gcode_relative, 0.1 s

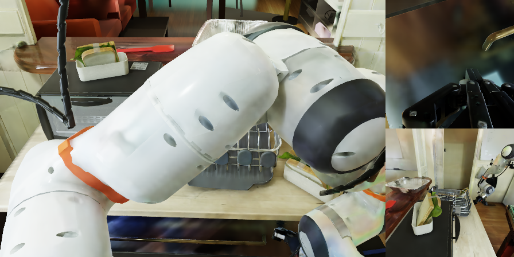R 468 -214 -85, 60 53 -60, -35 85 39, 0. Camera -154 -254 713, 72 35 -60, 43 -90 -2

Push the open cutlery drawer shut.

G91 G1 X0.3 Y0.2 Z-0.1
